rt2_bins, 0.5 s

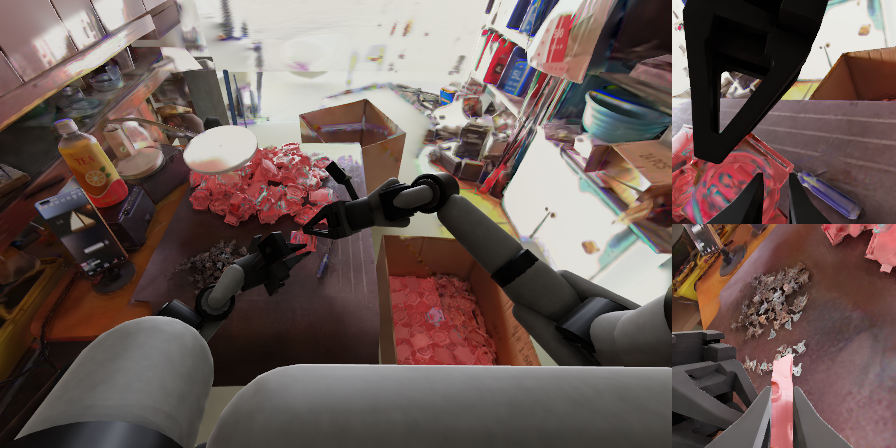R 476 109 484, 5 90 -43, 70 -34 -63, 11. L 438 120 460, 60 -77 -21, -77 -48 -42, 14. Base. Camera 62 57 928, 69 0 -72, 1 -100 1

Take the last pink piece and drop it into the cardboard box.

0 133 103 132 117 121 119 255 117 141 132 130 133 134 158 128 128 128
